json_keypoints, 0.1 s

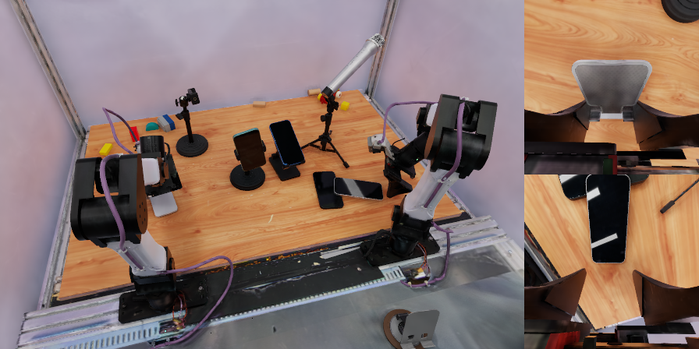R 190 -360 54, 22 50 -84, 93 -37 2, 85. L 315 299 52, 67 14 -73, 20 -98 0, 66. Camera -403 163 779, 69 -16 -70, -23 -97 0
{"right": {"points": [163.4, -419.3, 154.6, 141.1, -340.3, 52.6, 238.5, -378.9, 55.2]}, "left": {"points": [235.0, 281.8, 139.5, 323.8, 256.5, 51.6, 306.2, 340.6, 51.6]}}

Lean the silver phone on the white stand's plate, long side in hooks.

{"right": {"points": [166.2, -410.8, 138.7, 143.0, -331.5, 37.0, 241.2, -370.3, 39.1]}, "left": {"points": [235.0, 281.8, 139.5, 319.7, 276.1, 51.6, 310.3, 320.9, 51.6]}}
